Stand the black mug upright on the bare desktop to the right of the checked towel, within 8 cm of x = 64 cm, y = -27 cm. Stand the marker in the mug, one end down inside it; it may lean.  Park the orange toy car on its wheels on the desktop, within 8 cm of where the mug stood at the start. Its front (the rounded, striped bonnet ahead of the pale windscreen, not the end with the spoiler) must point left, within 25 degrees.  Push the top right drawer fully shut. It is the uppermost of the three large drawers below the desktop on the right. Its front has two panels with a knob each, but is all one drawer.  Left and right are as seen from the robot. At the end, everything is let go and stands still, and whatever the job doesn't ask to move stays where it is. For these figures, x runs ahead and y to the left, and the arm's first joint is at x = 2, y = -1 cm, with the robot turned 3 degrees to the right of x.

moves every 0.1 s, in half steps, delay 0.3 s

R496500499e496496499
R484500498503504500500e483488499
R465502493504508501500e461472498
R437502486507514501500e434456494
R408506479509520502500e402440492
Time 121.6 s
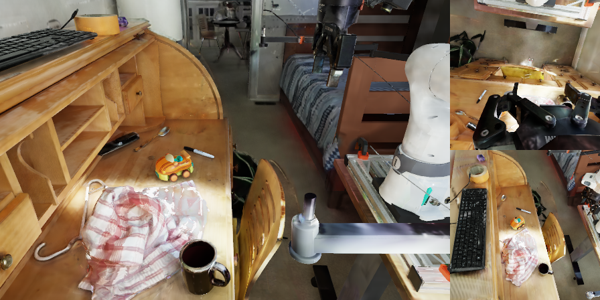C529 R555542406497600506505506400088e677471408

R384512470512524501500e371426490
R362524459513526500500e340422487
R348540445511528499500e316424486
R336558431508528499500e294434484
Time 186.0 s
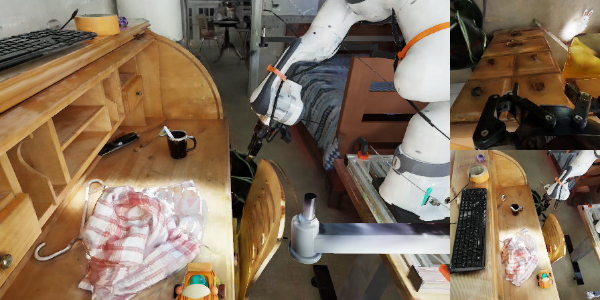C529 R525646506458591506485499401088e605499477

hold
R494504501
R493504502
R495504504
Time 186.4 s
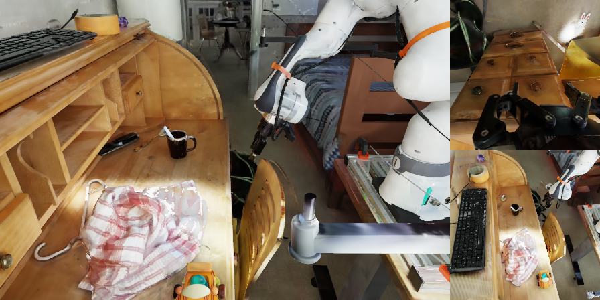C529 R528644505458591505486499401088e607496477

R495506504
R496506502
R496506502
R496506502
R496506502
R498506503
R496504505
R499502504
R499502504
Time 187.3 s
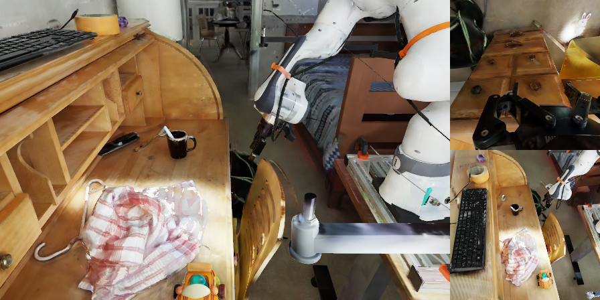C529 R527644505458591506486500401088e607497477

hold
hold
hold
hold
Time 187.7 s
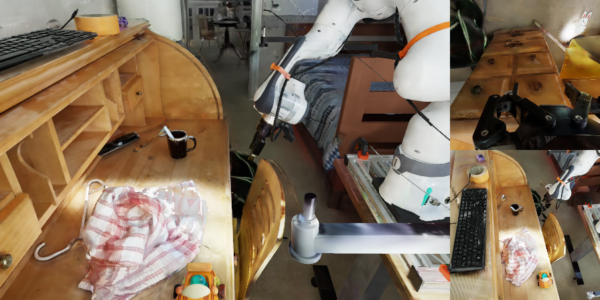C529 R527644505458590506486500401088e607497477

hold
hold
hold
hold
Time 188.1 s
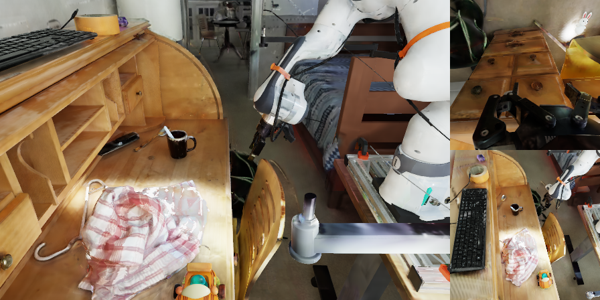C529 R527644505458590506486500401088e607497477

hold
hold
hold
hold
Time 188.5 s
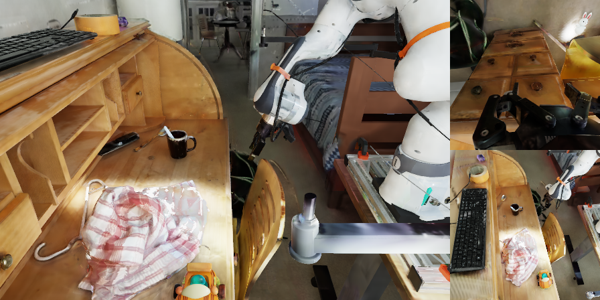C529 R527645505458590506486500401088e607497477

hold
hold
hold
hold
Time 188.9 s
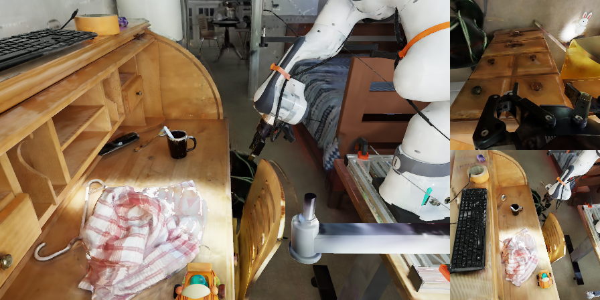C529 R527645505458590506486500401088e607497477

done
